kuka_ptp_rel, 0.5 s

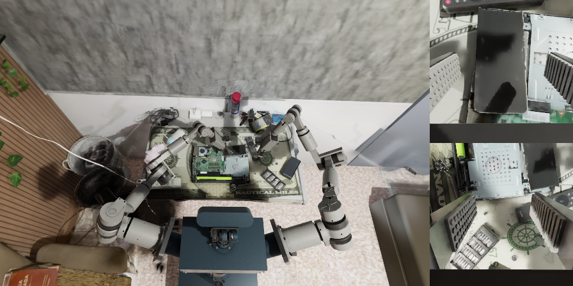R joints -41 68 81 -96 68 115 -33, 468 -192 189, 1 30 -95, 100 -9 -2, 54. L joints 17 103 -58 -44 -62 68 34, 555 -64 70, 6 -58 -81, -99 -12 1, 78. Camera -162 29 1341, 51 0 -86, 2 -100 1

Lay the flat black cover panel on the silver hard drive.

R: GRIP(55.3)
L: PTP_REL {A1 0.92, A2 -2.02, A3 -0.04, A4 -5.19, A5 0.17, A6 2.46, A7 -2.55}
L: GRIP(80.6)
